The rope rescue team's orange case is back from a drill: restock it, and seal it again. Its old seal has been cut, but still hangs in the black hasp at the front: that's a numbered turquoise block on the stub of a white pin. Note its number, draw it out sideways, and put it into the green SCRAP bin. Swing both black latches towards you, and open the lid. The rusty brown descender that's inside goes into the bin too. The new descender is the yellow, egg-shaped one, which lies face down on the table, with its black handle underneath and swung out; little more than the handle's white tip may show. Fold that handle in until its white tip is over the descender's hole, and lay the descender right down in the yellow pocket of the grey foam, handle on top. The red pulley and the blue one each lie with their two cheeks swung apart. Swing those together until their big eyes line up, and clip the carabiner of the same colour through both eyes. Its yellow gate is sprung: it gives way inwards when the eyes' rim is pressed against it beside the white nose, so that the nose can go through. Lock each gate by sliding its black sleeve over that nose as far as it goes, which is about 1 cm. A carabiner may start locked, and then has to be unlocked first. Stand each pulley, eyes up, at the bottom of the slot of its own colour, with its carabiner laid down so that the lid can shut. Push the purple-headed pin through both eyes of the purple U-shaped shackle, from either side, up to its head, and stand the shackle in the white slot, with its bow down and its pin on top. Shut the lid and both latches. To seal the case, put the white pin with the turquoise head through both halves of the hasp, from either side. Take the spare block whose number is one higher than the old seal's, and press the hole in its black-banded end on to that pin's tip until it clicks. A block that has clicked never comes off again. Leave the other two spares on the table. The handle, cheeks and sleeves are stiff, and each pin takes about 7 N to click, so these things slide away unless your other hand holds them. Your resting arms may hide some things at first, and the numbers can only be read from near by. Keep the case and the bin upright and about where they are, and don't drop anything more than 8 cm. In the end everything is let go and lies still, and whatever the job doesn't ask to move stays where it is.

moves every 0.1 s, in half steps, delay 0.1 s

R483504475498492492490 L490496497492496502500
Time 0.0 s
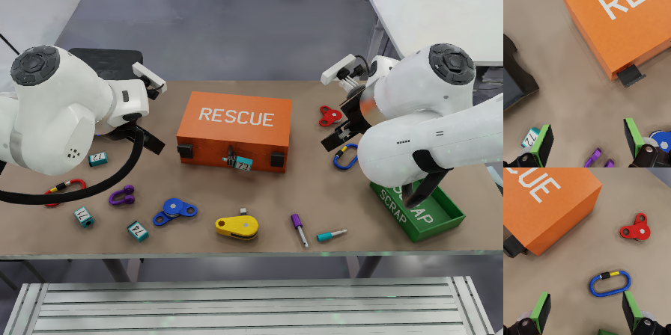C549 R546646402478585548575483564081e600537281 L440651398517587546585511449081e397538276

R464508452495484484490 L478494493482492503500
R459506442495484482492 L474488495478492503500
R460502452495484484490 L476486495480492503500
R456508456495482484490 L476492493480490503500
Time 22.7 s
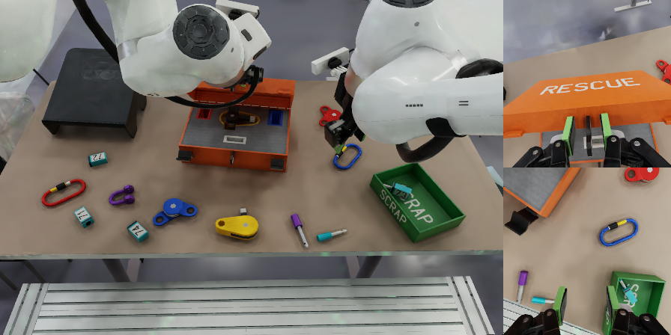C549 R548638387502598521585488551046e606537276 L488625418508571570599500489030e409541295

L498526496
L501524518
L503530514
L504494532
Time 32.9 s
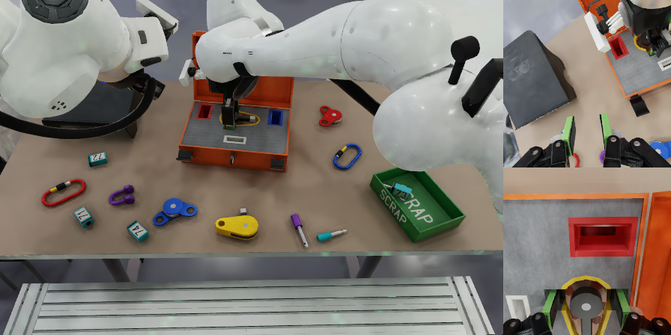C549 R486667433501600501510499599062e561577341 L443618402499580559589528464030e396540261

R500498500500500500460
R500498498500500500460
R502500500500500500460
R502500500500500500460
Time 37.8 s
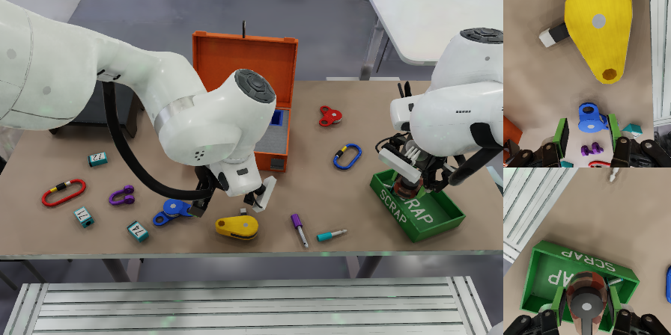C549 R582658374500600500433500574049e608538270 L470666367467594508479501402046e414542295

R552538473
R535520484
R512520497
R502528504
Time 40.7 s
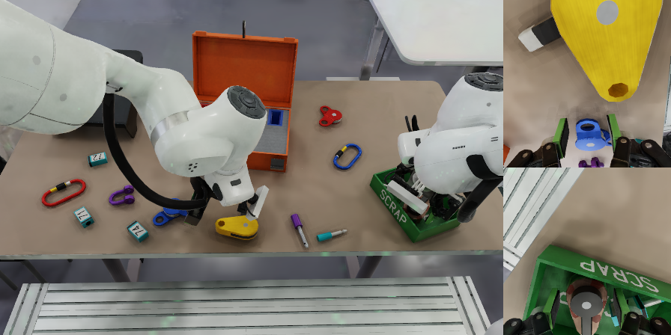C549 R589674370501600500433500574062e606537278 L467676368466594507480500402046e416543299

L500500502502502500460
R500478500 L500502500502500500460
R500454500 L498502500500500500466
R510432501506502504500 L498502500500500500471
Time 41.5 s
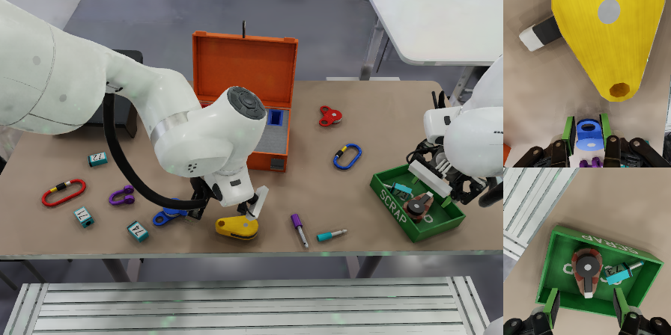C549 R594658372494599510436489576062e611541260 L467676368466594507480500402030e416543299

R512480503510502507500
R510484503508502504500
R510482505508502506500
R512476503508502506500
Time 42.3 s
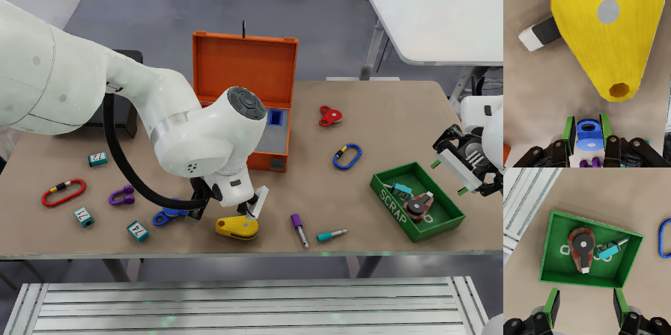C549 R599649373487597523440474575062e615547247 L467676368466594507480500402029e416543299

R508488500
R506490500504500502500
R502494500
hold
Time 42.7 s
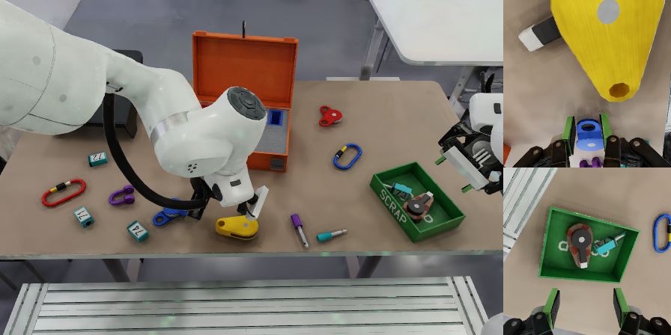C549 R600647374485596525441471575062e615548244 L467676368466594507480500402029e416543299

hold
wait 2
R470504496 L500490500500496498490
R442508491 L498478500500492498490
R423510488 L498468502500490498490
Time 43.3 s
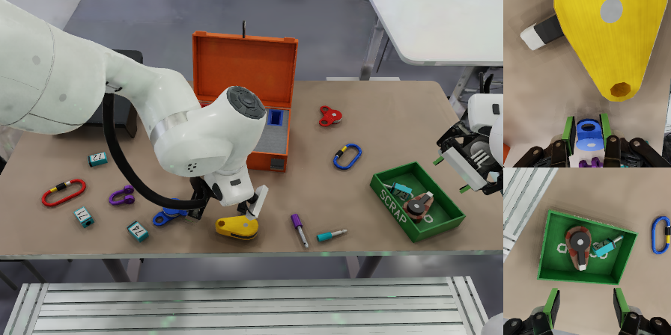C549 R595648373485596525440471575062e615549244 L466675368467594506483500402029e415543299

R450504491 L500468500
R452504491 L500482500502490498490
R442506491498500500500 L498492500502482496490
R423510488 L496492504502478494490
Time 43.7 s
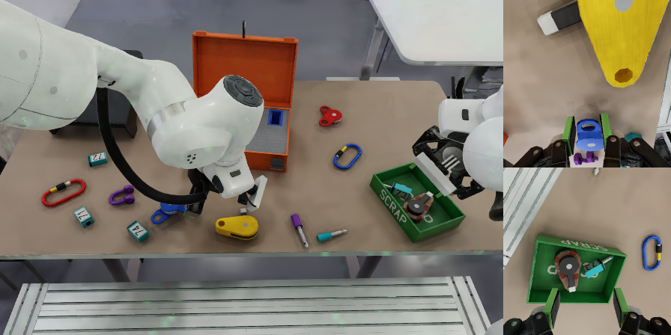C549 R583649370485596525440471575062e616548245 L466672368468595504492502400029e414543298

R450508495 L500492504500486496490
R452508495494502498489 L500490504500486496490
R442508491490504495489 L500490502500480496490
R420508490488502493491 L498490506500478496490
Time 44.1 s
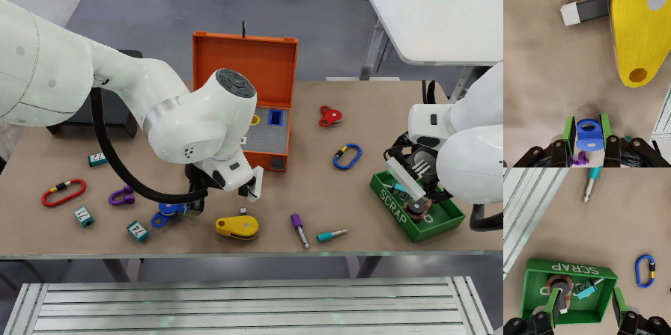C549 R571651368487597521441475577052e616546249 L465672369470596500505502400029e414543298

R448504495494502496500 L500492502500486498490
R454506494494502498490 L502492502500486498490
R444508489492502496490 L500492502500480498490
R423510488488502493491 L498490506500478496490
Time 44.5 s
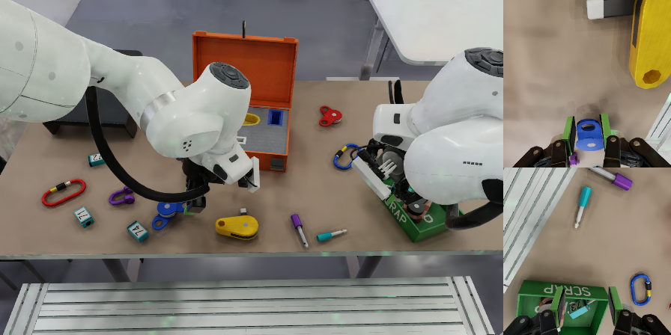C549 R559652366490598516441481578044e613542257 L464672370472596497519502402029e413543299

R446504497492502496500 L500492504500486498490
R452504495494502498491 L500492502500486498490
R444508489494502498490 L500492502500480498490
R423510486494502496492 L498492504500478498490
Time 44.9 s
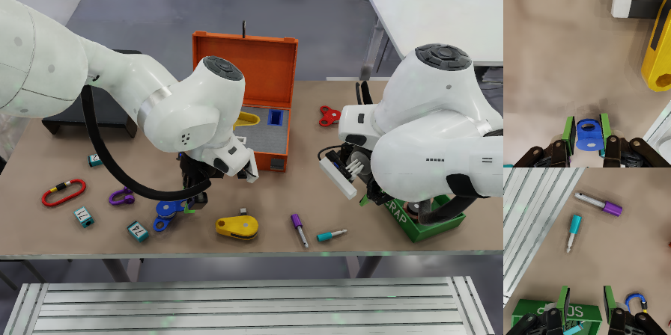C549 R548654364493599512441486580032e608540265 L464672371475596493532502405029e413543300

R446506495 L500492504500484498490
R452506495498502498490 L502492502500484498490
R442506491498502500490 L500490502498480498490
R423510488496502500493 L498490504498480500490
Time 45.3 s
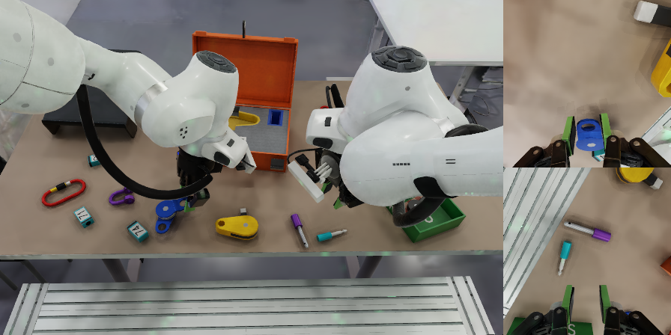C549 R536655363494599510442489581022e604538271 L463671371477597490545501411029e413543300

R446508493 L500492504500486500490
R452506495502502500491 L502492502500486500490
R442506491506504502491 L500492502498480498490
R425512488506502502491 L498490504498478498490
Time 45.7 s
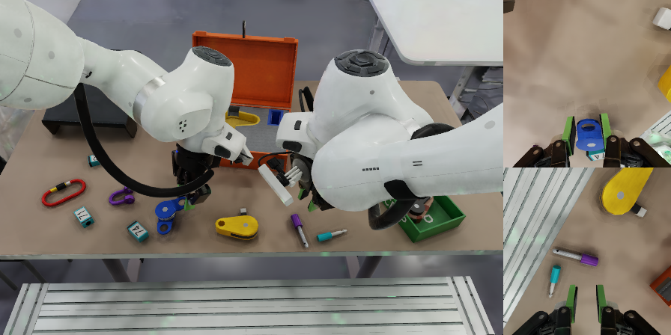C549 R524656361493599511443487582013e599537277 L462671372479597486556500417029e413543301

R448510495 L500490504500486500490
R452506499506502504491 L502490502500486500490
R440506495512504507491 L502492502498480500490
R425512486514502509493 L498492504496478500490
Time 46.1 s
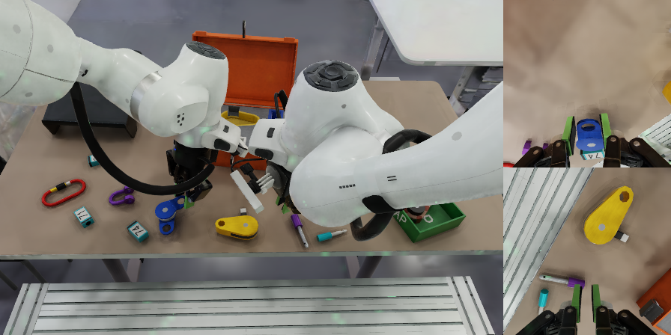C549 R512658360490598516445481581004e595537281 L461671373481597483567500425029e413544302

R448512491510502505500 L500492504498486500490
R452506499514502509500 L502490502500484500490
R440506497519502511500 L502490502498478500490
R427514486521502515490 L498490504496478500490
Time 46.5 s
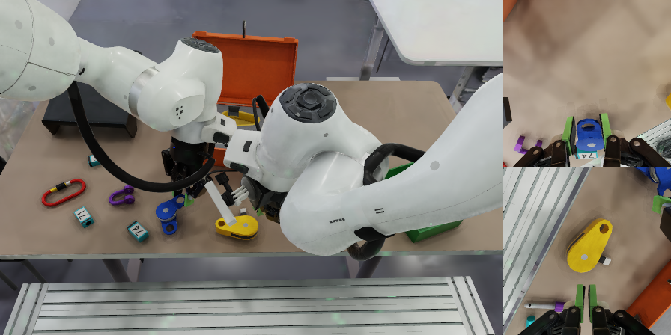C549 R499659358484595526447469579004e591538284 L461671373483596479577499436029e413544304

R434514493523502515497 L498490506496474502490
R460506502517502511498 L502492502498484502490
R464506498516502509500 L502490502498482500490
R468502498512500507500 L502490500500486500490
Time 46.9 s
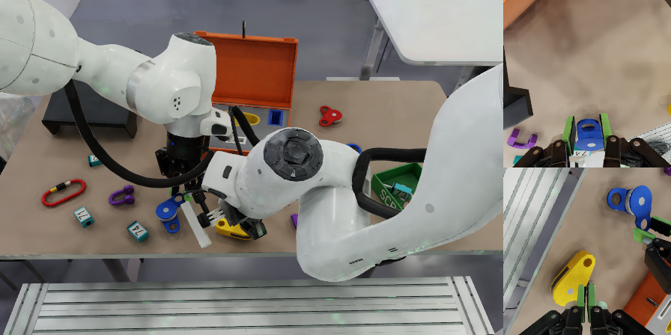C549 R490661356477590537451456575000e587538288 L460671374485596475585499447029e413545305

R470504496510500507500 L500490502498494500490
R470508498512502509500 L500490502498484502490
R464502498515502511500 L502490502498484502490
R454508496521502513500 L498492506496480502490
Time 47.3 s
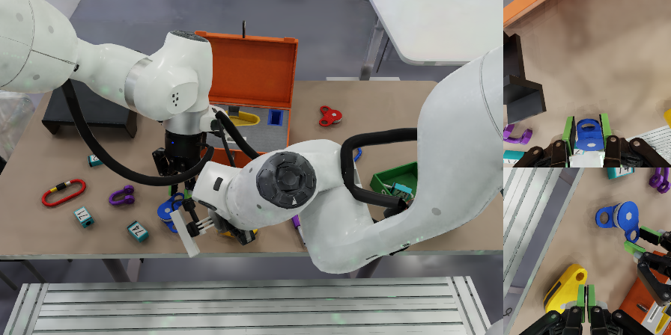C549 R483662355471584546455446571000e584539294 L459671375488595472591500457029e412545306

R462504500517500511500 L504492500498486500490
R448506495512500509500 L502490504498486500490
R438506493506500504500 L502490502498482502490
R422508490506502504500 L498488504496478502490
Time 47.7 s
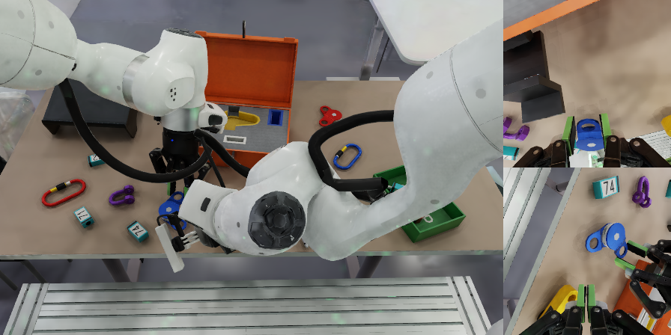C549 R475663354467578553458438566000e581541301 L459671376490595470595500468029e412546307

R446508495 L500490504496486502490
R450508499 L504492500
R446510499 L506492498
R438512495 L504492498
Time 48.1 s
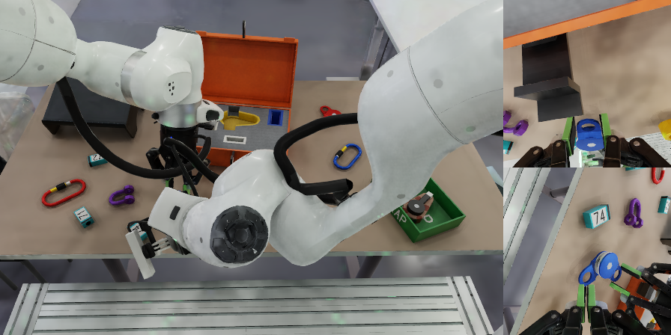C549 R462665353466577554460436565000e576546310 L458671376491594467597501476029e412546308

R452512497 L502492500
R476504503 L504492500
R487510509 L502492500
R491518514 L502494498
